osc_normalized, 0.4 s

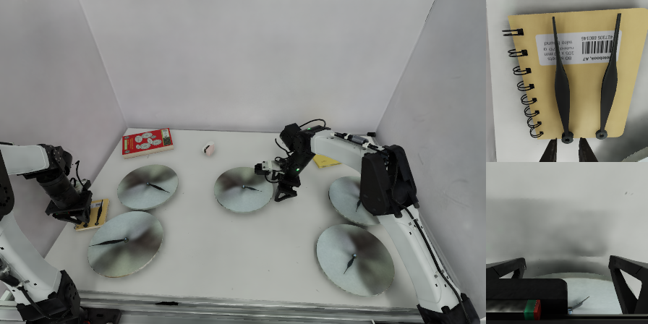R 436 -86 22, -3 39 -92, -100 -4 2, 96. L 264 509 37, -2 -2 -100, 21 -98 1, 20. Camera -148 9 691, 73 3 -69, 5 -100 1

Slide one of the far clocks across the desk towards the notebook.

[-0.002, 0.063, 0.000, 0.027, 0.006, 0.002, -1.00, 0.000, 0.000, 0.000, 0.000, 0.000, 0.000, 0.59]
